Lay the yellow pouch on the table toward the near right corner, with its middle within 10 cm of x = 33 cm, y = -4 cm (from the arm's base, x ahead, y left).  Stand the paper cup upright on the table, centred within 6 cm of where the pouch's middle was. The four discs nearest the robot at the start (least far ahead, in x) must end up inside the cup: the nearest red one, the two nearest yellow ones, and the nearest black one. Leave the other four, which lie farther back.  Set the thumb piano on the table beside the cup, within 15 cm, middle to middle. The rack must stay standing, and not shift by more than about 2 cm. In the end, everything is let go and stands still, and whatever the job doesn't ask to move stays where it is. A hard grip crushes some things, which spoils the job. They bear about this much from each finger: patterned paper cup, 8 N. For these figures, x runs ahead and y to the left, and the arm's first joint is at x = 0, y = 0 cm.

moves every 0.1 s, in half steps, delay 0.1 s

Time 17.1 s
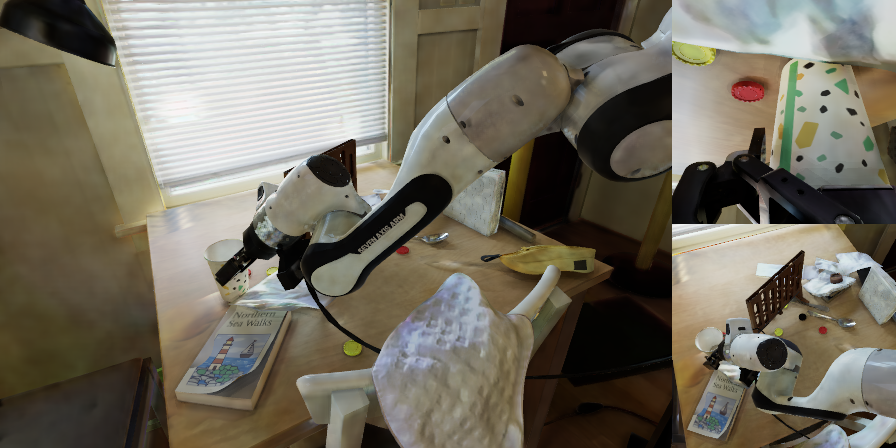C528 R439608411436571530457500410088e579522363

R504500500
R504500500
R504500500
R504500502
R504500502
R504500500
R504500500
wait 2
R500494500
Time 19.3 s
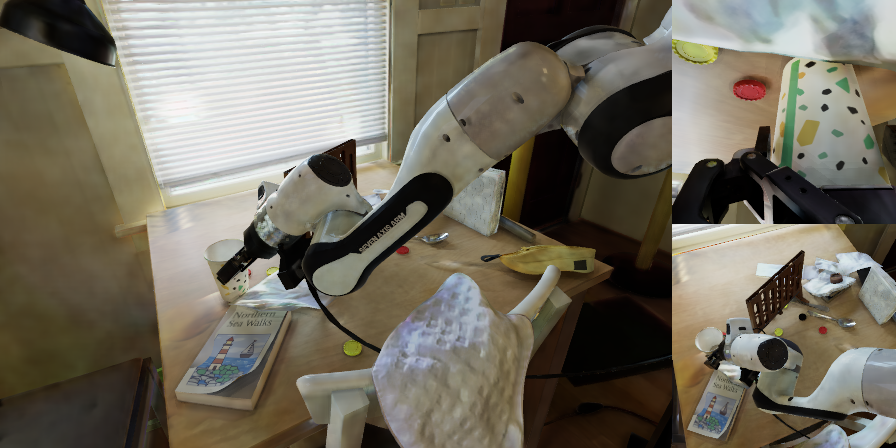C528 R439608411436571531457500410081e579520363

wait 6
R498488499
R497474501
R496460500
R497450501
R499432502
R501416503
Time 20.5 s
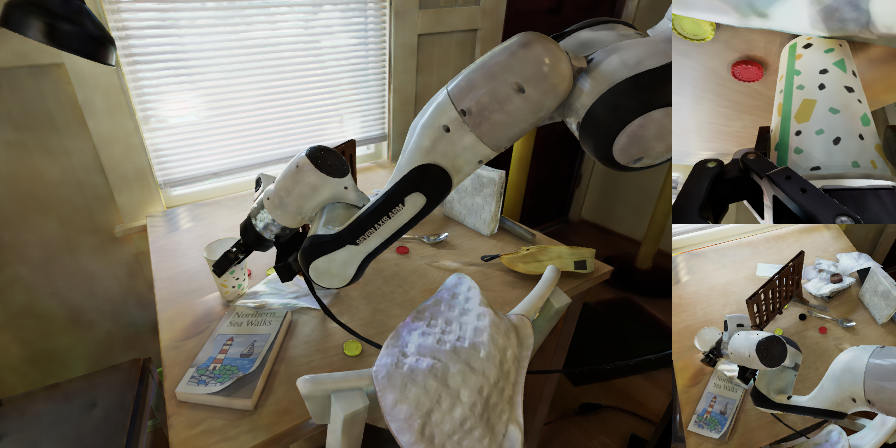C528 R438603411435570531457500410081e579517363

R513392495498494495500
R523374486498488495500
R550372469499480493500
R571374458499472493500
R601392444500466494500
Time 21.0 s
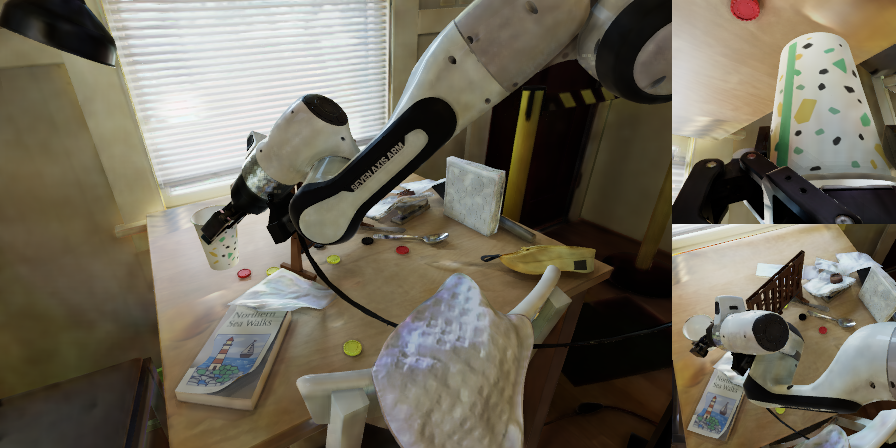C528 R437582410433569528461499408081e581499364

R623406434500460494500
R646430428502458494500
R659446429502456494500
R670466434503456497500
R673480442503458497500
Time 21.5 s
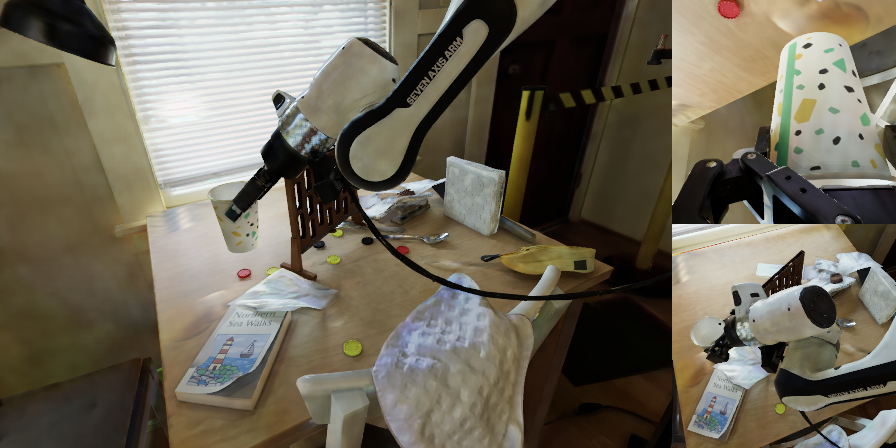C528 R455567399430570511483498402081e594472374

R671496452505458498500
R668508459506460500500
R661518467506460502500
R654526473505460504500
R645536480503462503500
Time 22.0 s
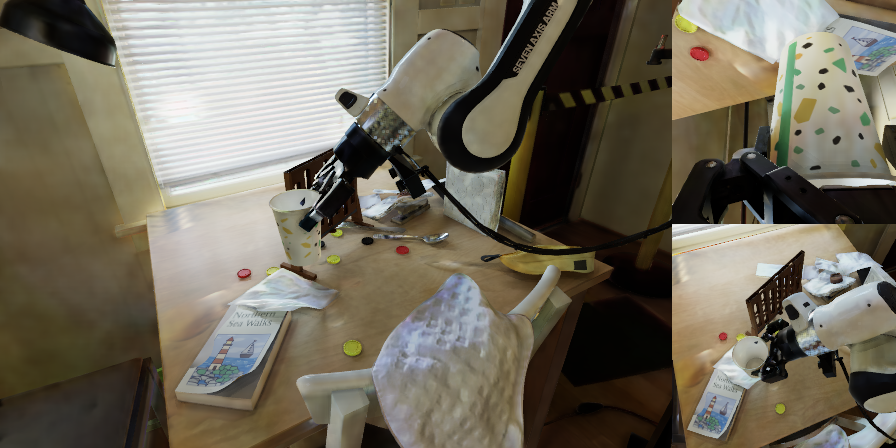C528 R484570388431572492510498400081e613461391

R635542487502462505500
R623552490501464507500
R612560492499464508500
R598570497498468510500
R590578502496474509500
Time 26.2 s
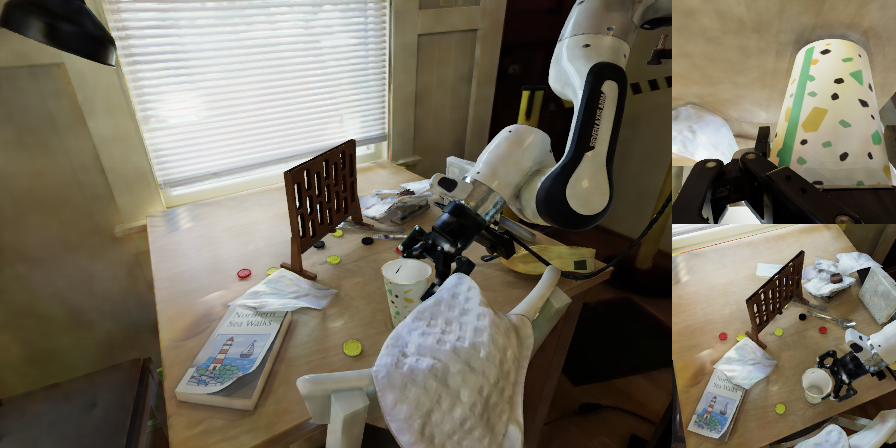C528 R525606384436570469544500410081e632485422

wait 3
R514486502500500500507
R531470504500500500507
R563440511500500500505
R591416516
R601416537505504493500
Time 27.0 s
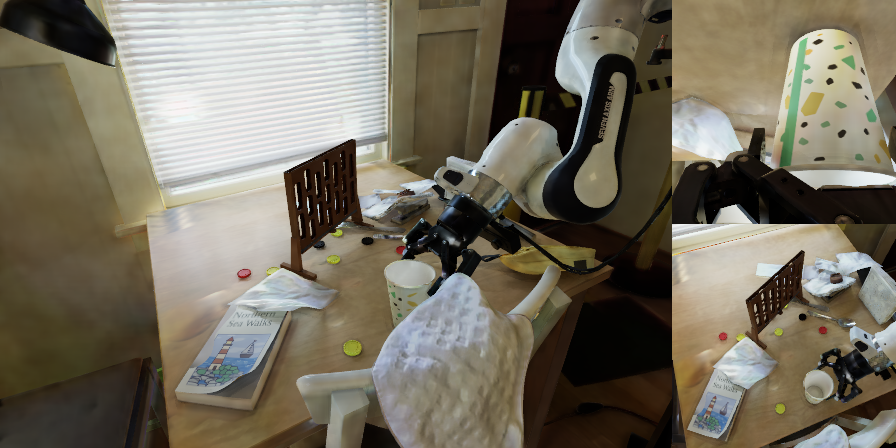C528 R528602384435570469544500410088e636481421

R602428557508510486500
R574462598516520466500
R547488628525526450500
R513512652530524437500
R486522665533518429500
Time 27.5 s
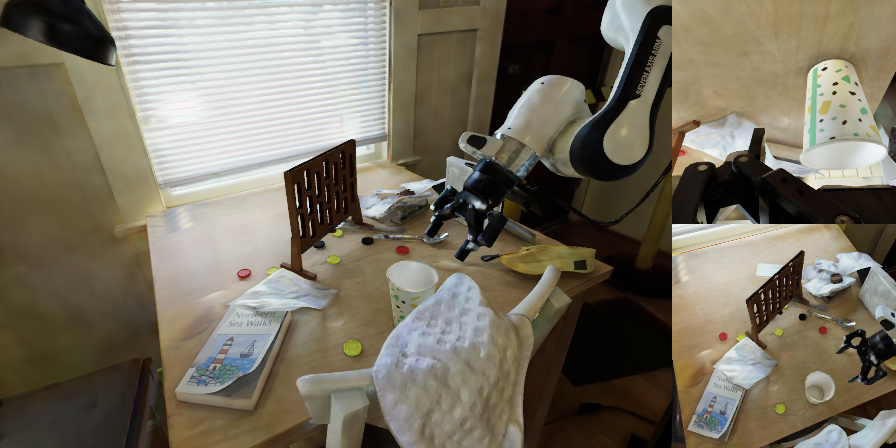C528 R543594399444580479535500406088e650466416

R467530670530512428500
R456540670525510428500
R456560664519510434500
R457578657512510440500
R463594627504510458500
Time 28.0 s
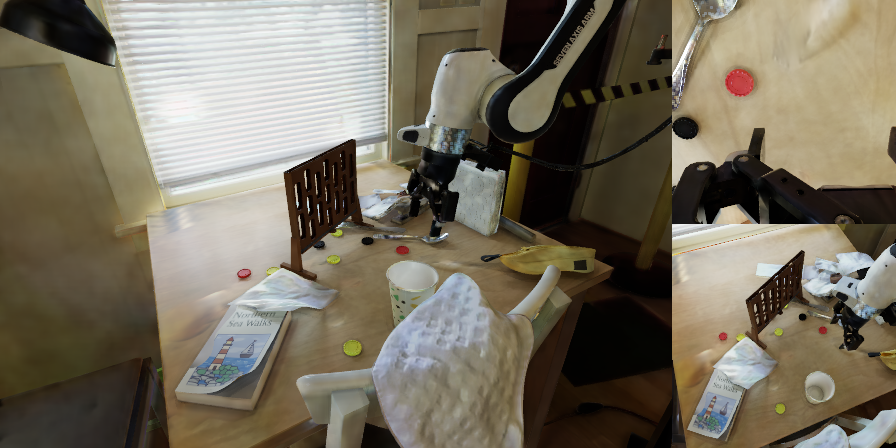C528 R540598428485599499531503405088e636460407

R466610603498510473500
R481606568495508485500
R490594546497504492500
R496568531
R500544526
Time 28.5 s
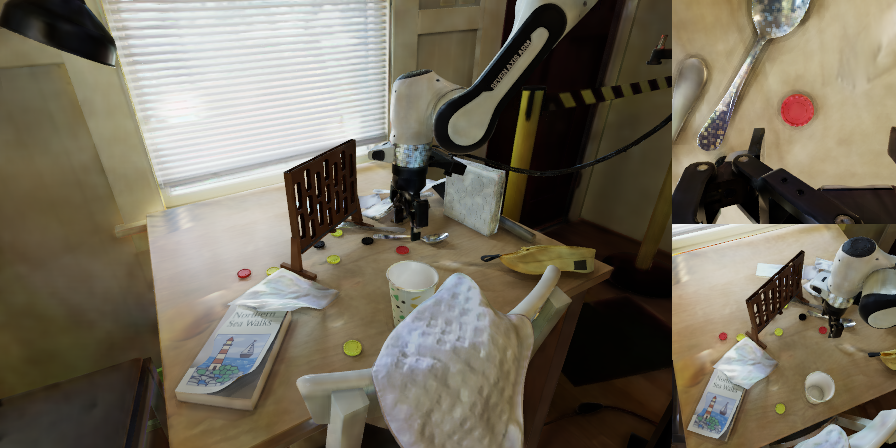C528 R535610441498600499526500404088e625473412

R501530524
R503524523
R506524522
R507526520
R506524518
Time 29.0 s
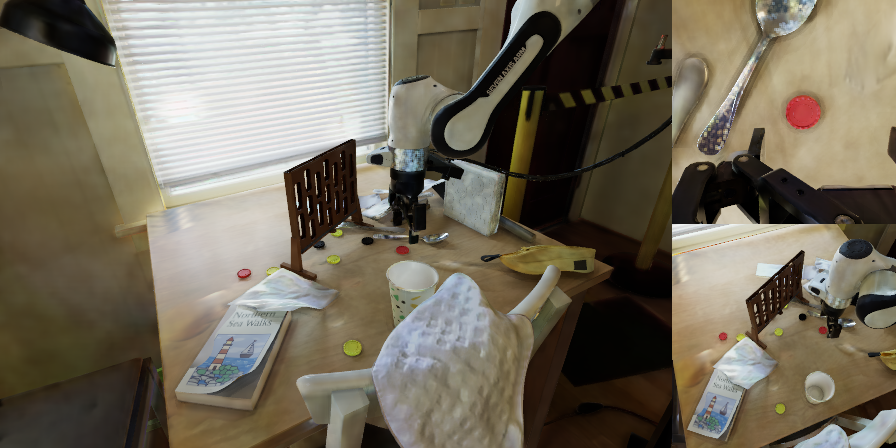C528 R534612442499600499527500404088e624475413

R502520512
R500512506
R499504502
hold
R500494500
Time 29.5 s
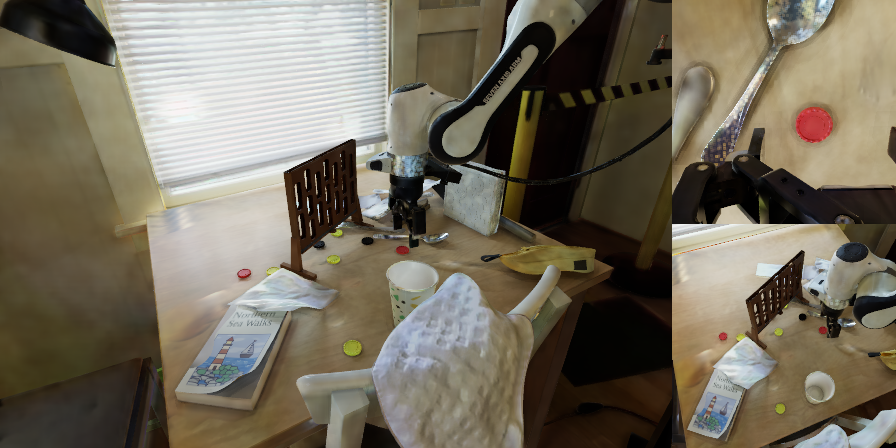C528 R535616444500600500527500404088e623478414

R501494498
R503494499
R503496497
R503496497
R503496497
R503496497
R503496497
R503496497
R503496497
R503496497
R503496497
R503498497
hold
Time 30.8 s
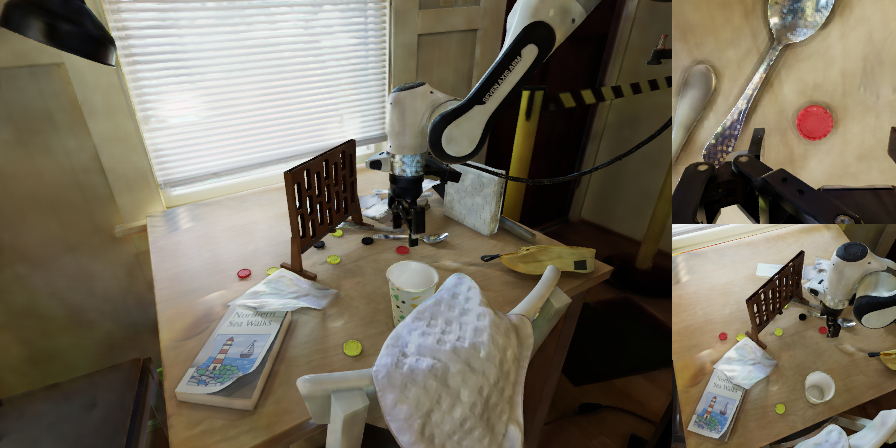C528 R535615444500600500527500404088e623478414

hold
hold
hold
hold
R496512505498502499470
R492524508498502499470
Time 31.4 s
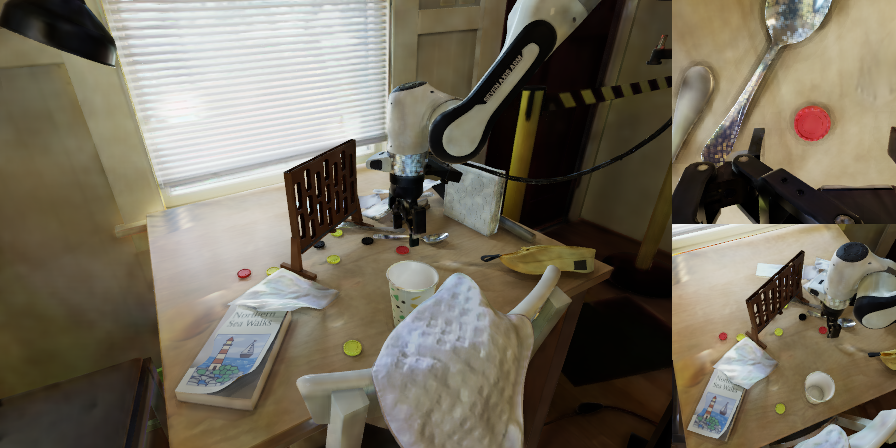C528 R535615443500600500527500404087e623477414

R492536508497502501473
R489546506499500502482
R485550505499500502491
R479548504
R475538507
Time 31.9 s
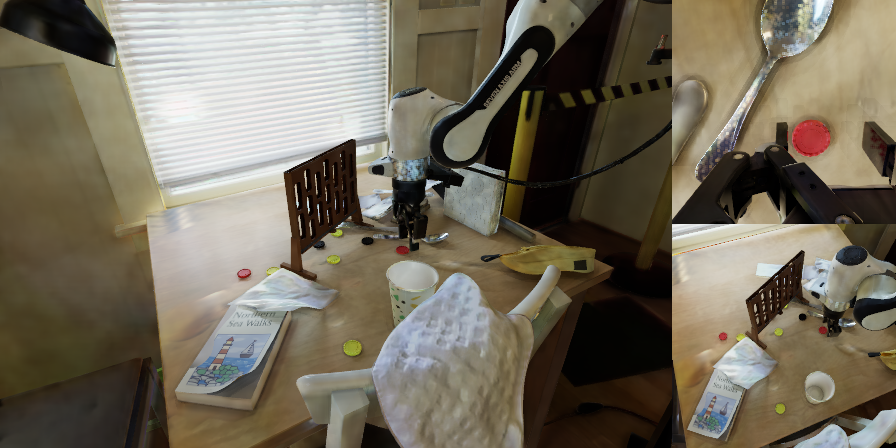C528 R537619443502600500526499404058e622479414

R475530509
R476522510
R478520511
R478518511
R480518511
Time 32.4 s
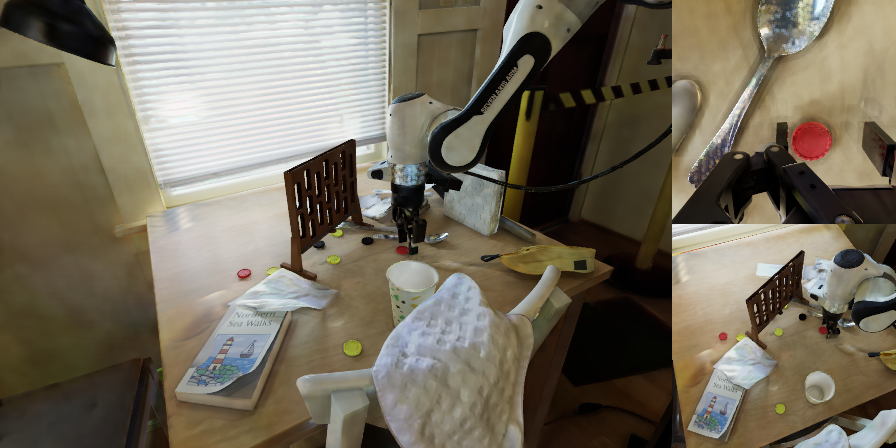C528 R536621443502600499526499404058e621481415

R484518508
R487514505
R492508503
R497502501
hold
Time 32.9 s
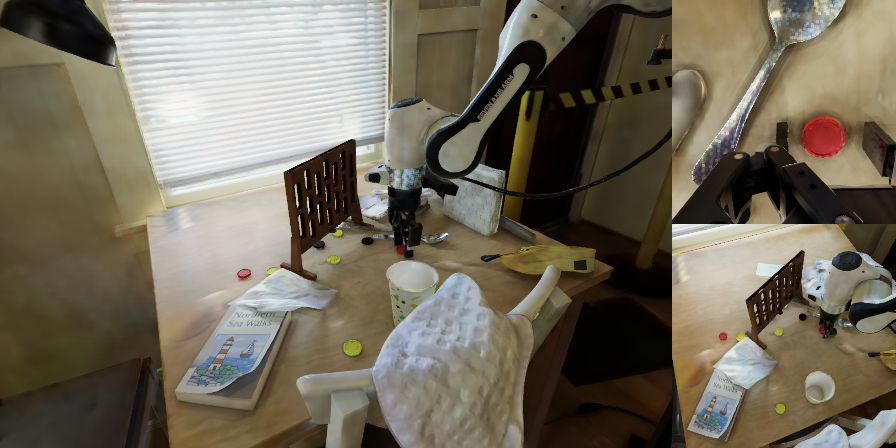C528 R534623444500600500527500404058e620483416

R502496501
R503496499
R503496499
R503496499
R503496499
R503496499
R503496499
R503496499
R503496499
R503496499
R503496499
R503496499
R503498497
R503498497
R503500497
R503500497
R503500497
hold
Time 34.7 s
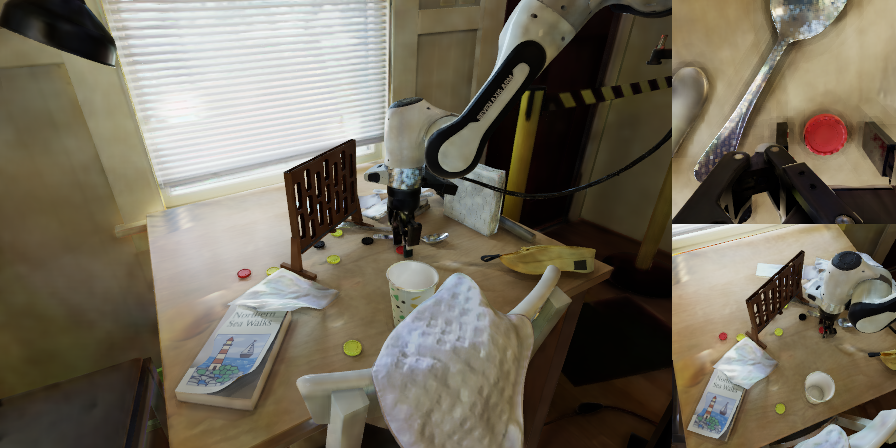C528 R534623444500600500527500404058e620483415

hold
hold
hold
R501500503500500500460
R502500501500500500460
R502500501500500500460
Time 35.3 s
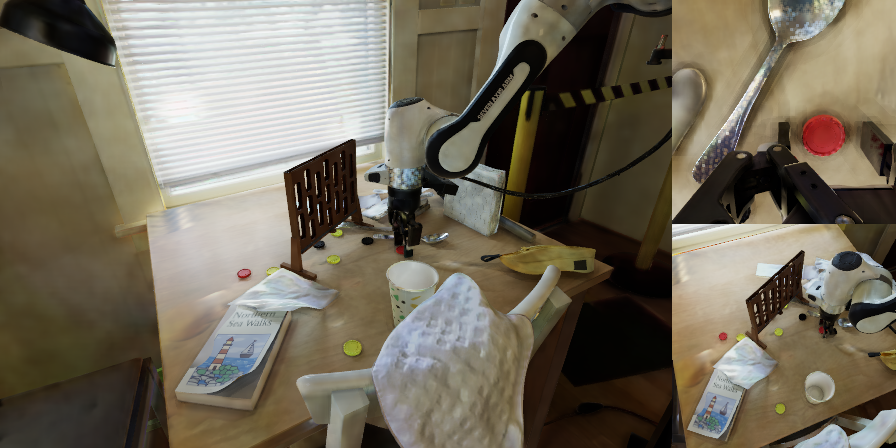C528 R534623444500600500527500404051e620483415

R500500500500500500460
R500500500500500500463
R501502498498500499471
R500502500498500499471
R500502500498500499471
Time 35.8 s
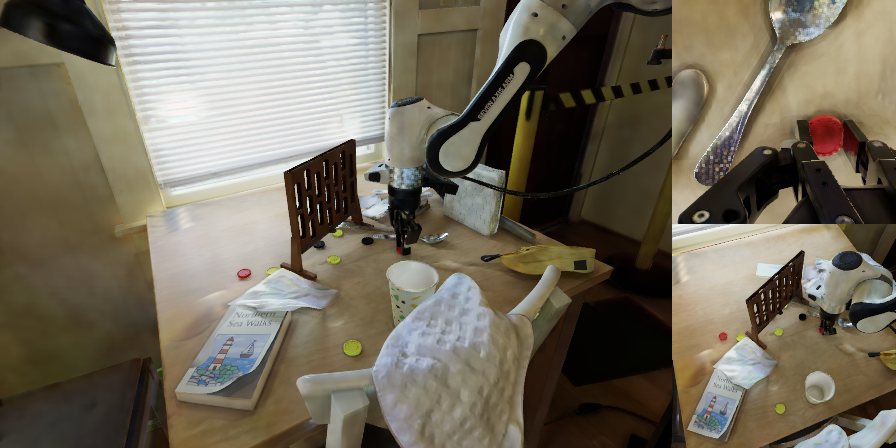C528 R534623444500600500527500404029e620483415

hold
hold
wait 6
R497482497
R496462494
R494430463499502502490
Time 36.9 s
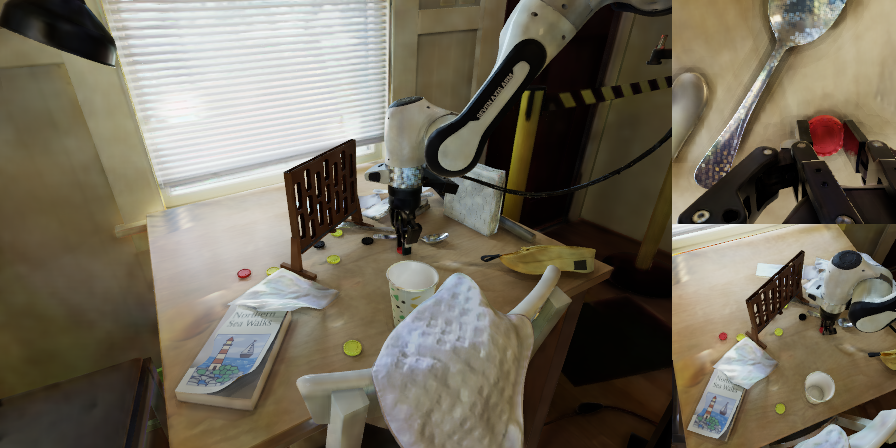C528 R534622444501600499526499403029e620482415

R493400434501506503490
R494384398502510501490
R502378373503516499490
R509384359503520497490
R513392352505524498490
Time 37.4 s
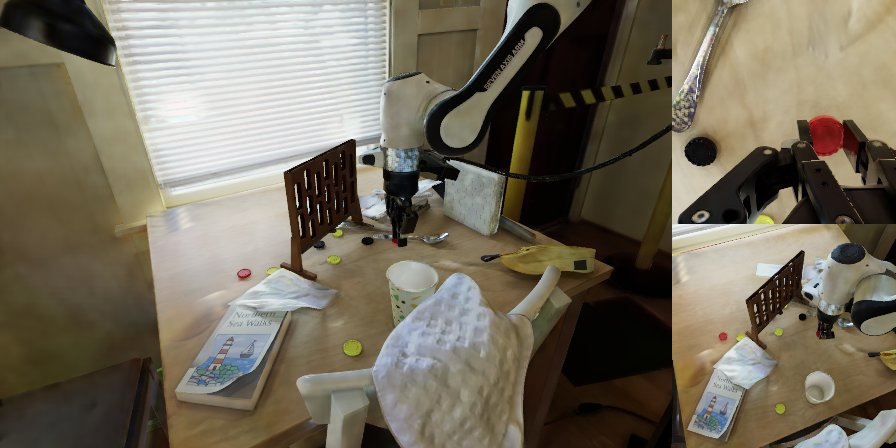C528 R529607430499600497522497402029e622471409

R514402350505524498490
R512408349507524499490
R510420350507524499490
R507428352507524499490
R507458367506520500490
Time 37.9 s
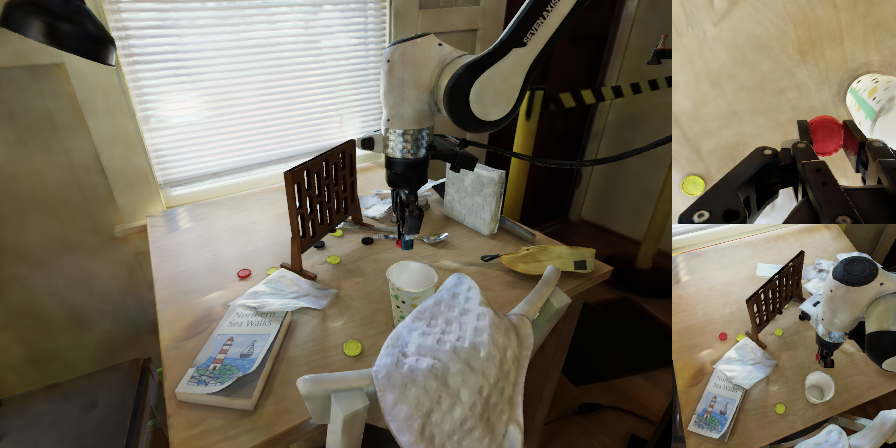C528 R528592400500600497509497400029e622456395

R507484384506516500490
R509526426506510502490
R504558458503508503490
R500574489504506506490
R495582502502504505490
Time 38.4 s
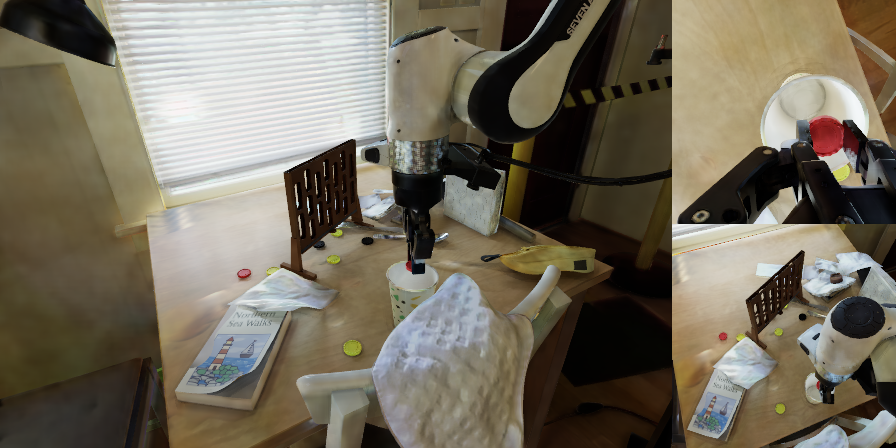C528 R529592382503600499502499400029e620452386

R490572502502502505490
R485558500501502507490
R478536500501502507490
R477518499503500508490
R478508502503500508490
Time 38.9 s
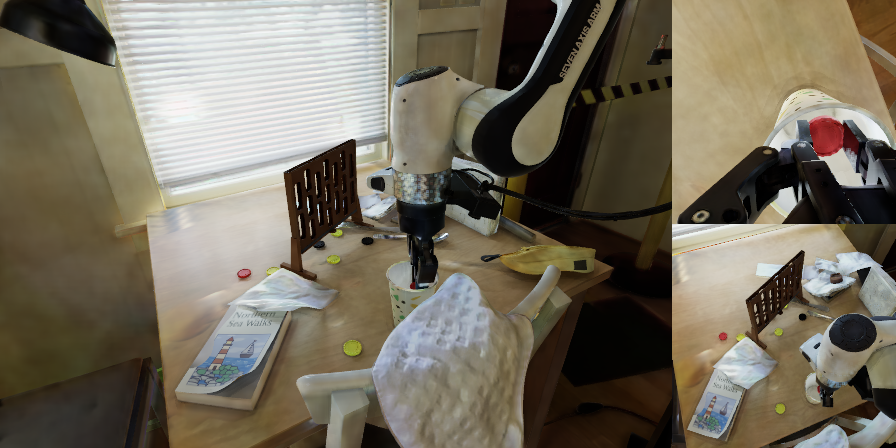C528 R531603382503600498501498400029e615457389

R478504502503500508490
R480504501504500506490
R482504501504500506490
R485504500
R490504498
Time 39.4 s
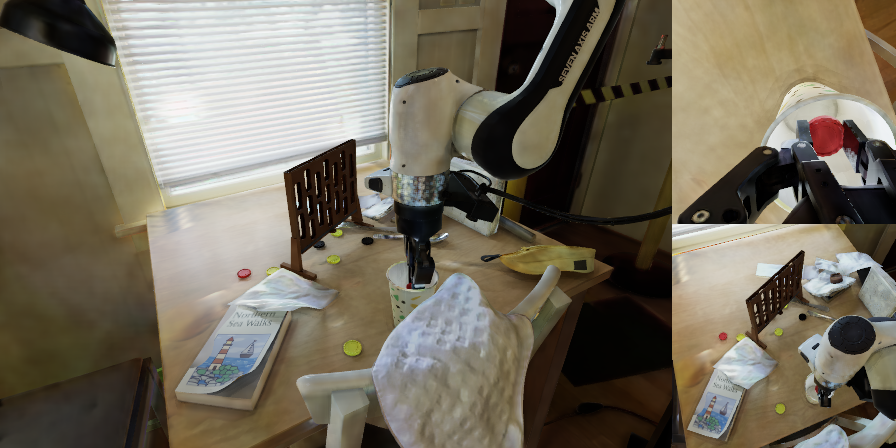C528 R529603382501600500501499400029e614458389

R494504500
hold
hold
hold
hold
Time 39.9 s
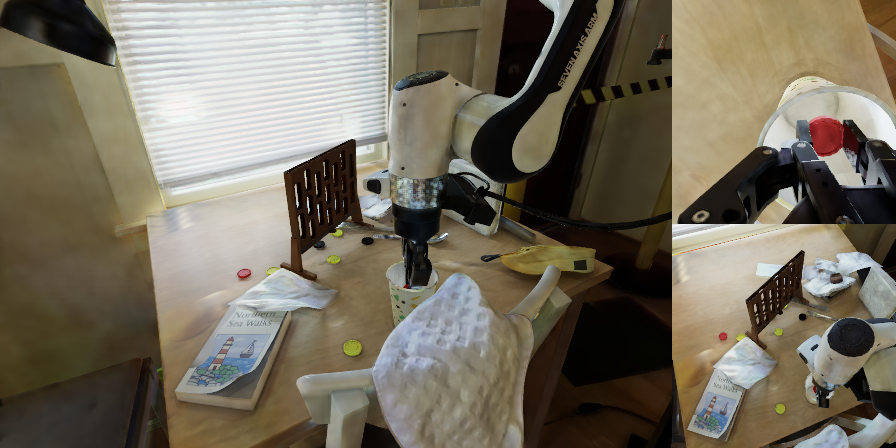C528 R528604382500600500501500400029e613459389

hold
R502478501500500500514
R502458501500500500511
R499424497500500500511
R498392495498498499506
R472382480500488496500
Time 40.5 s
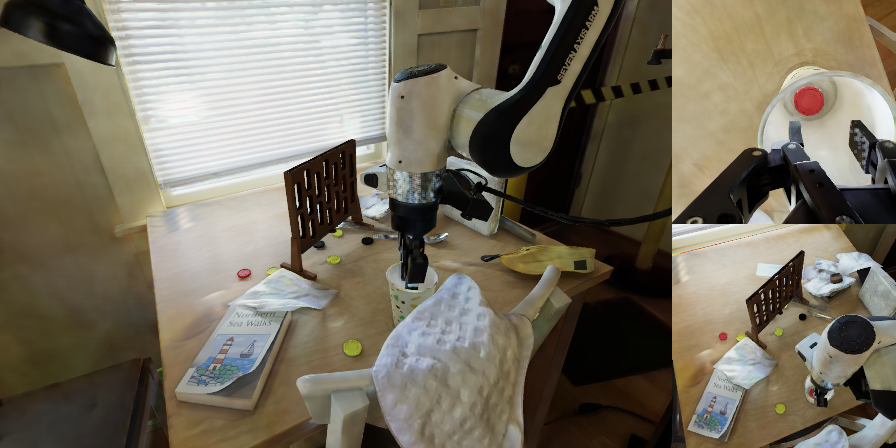C528 R526600381498600500500500400040e614457388

R445386466500476496500
R416428448500466496500
R396470433498458495500
R399538435497454492500
R406594444495452491500
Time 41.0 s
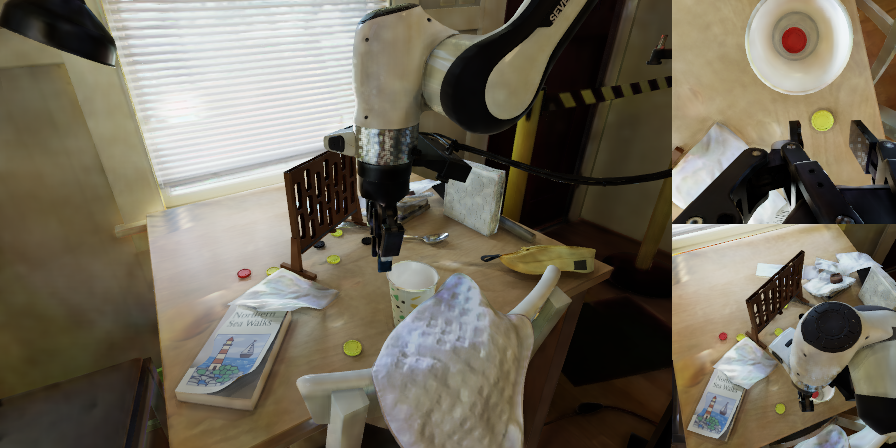C528 R512584374497600502516503401040e613456384

R431638467494456493500
R452658485494458493500
R469642496495470496500
R474618500496480498500
R478576500497488501500
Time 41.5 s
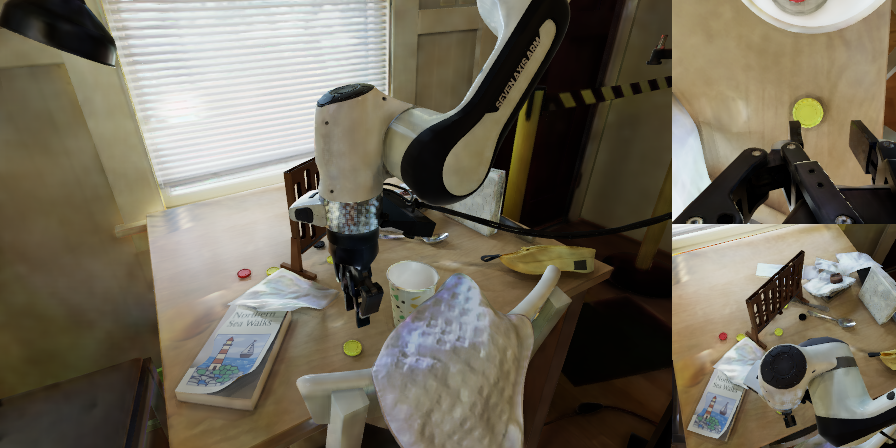C528 R503607368501600501539500408040e599473386

R482546501497492501500
R484516502499494502500
R488500504
R490494502
R493494501
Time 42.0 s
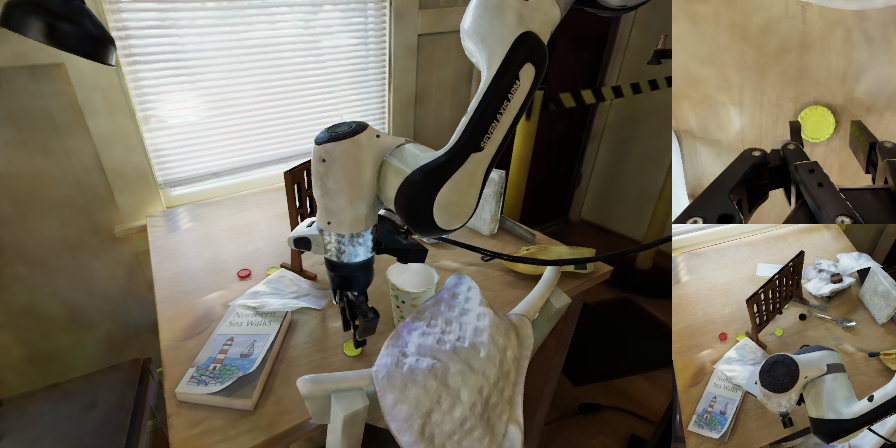C528 R501616368500600500541500409040e594481387

R495494502
R497496503
R497496503
hold
hold
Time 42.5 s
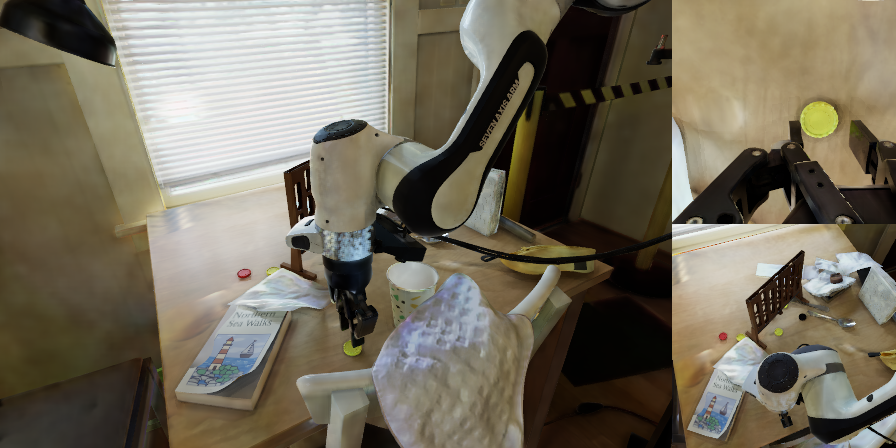C528 R500615368500600500543500410040e594481386

hold
hold
hold
hold
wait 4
R503510499498500499518
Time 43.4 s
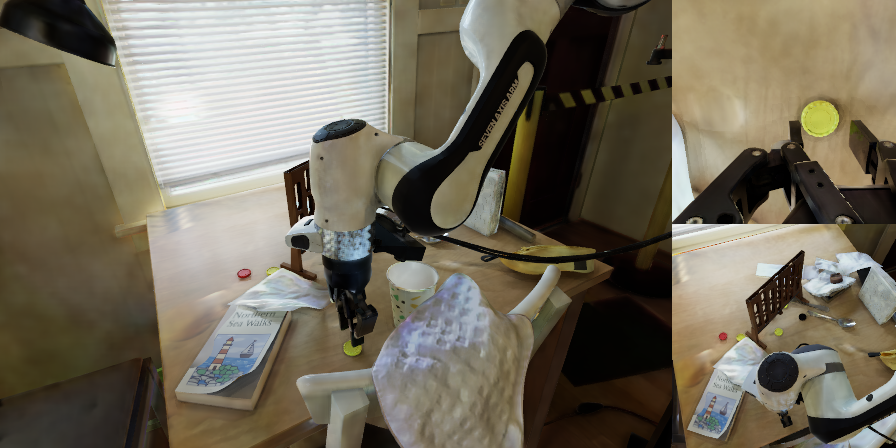C528 R500615368500600500543500410040e594481386

R504522500500500500518
R503532499500500500515
R502542496498500499507
R500540496
R497536497
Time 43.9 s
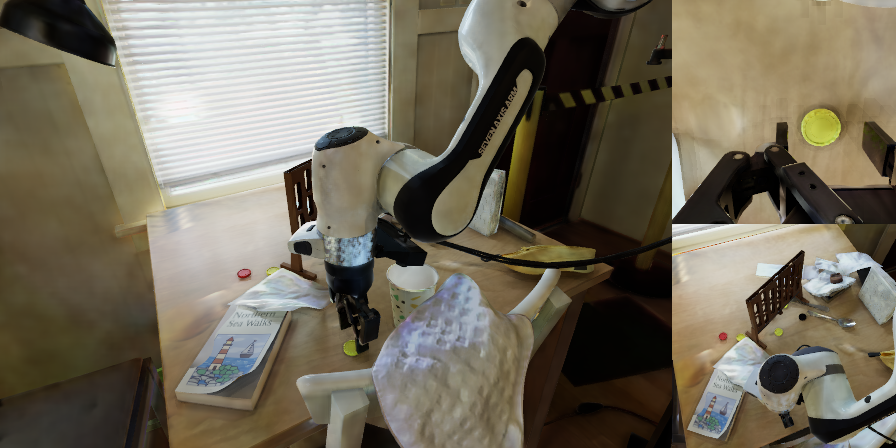C528 R501619368501600500543500410058e593482386

R494526498
R494516500
R494510500
R494508500
R494508500
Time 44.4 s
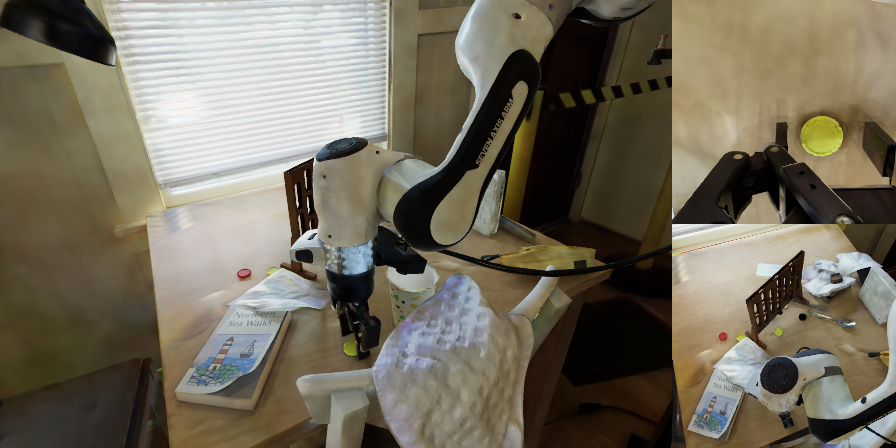C528 R501622368501600499543499410058e592484386

R496508500
R496508500
R497506501
R497504501
hold
hold
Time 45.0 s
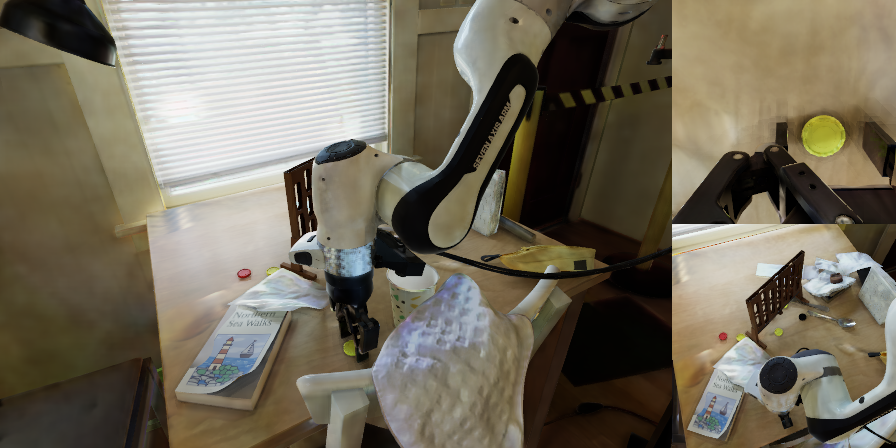C528 R501623368501600499543499410058e592485386

hold
hold
hold
hold
R501498498500500500460
